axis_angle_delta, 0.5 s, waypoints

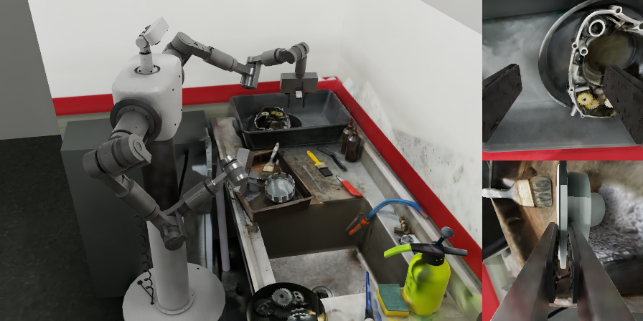R 363 78 101, 19 69 -70, -18 -68 -71, 6. L 540 523 215, -4 21 -98, -99 -17 0, 66. Camera 502 -1558 1305, -9 82 -56, 99 11 0

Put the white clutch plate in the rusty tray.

right position: 0.0 0.0 0.2; rotation: 0.23 -0.57 0.79 0.5; gripper: 4.3
left position: 0.0 0.0 0.0; rotation: -0.21 -0.18 0.96 0.3; gripper: 6.6
